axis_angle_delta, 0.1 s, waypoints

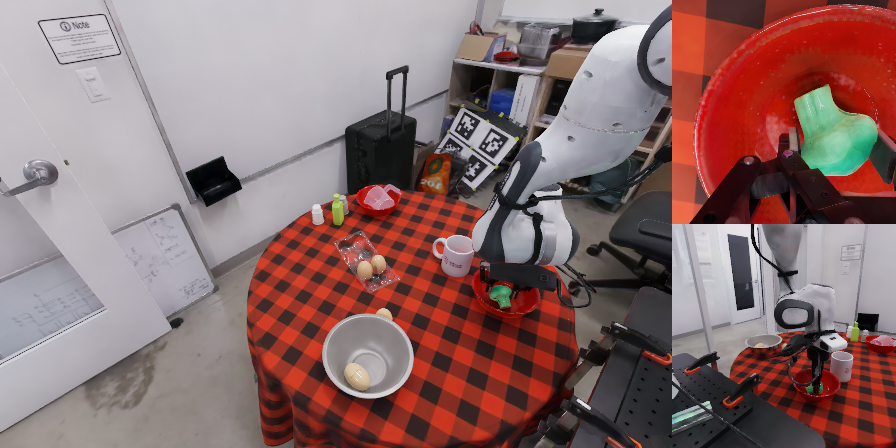R 425 -176 29, 0 0 -100, 91 41 0, 53. Camera 282 508 760, 59 -51 -63, -69 -72 -7

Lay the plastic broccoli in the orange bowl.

position: -0.3 0.0 0.1; rotation: 0.52 0.15 0.84 0.7; gripper: 1.3
